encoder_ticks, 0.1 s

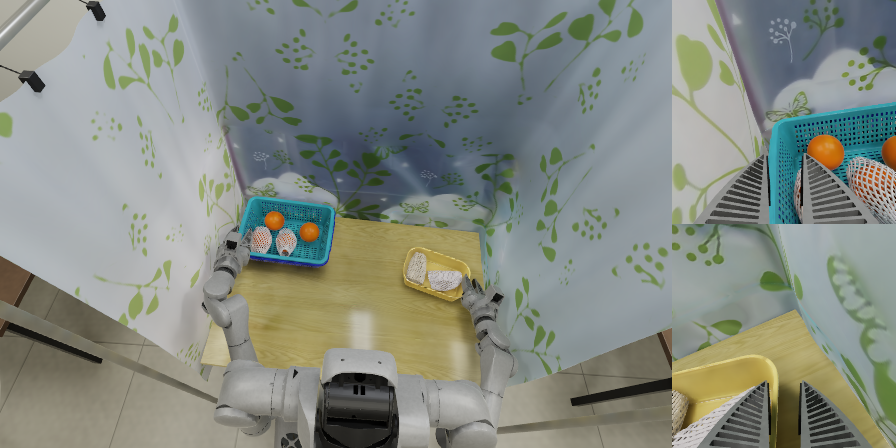R joints -79 -10 31 -121 42 -44 0, 488 -450 56, 84 -8 -53, -28 -90 -32, 31. L joints 61 -2 -24 -140 34 55 -51, 550 394 213, 89 3 -45, -6 -98 -20, 34. Camera -88 44 1333, 52 2 -85, 6 -100 2
1155,1931,2403,671,2529,1549,2043,31,2744,2026,1776,450,2437,2669,1471,34

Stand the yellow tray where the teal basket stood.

1155,1932,2400,669,2527,1550,2040,32,2744,2026,1776,450,2437,2669,1471,35
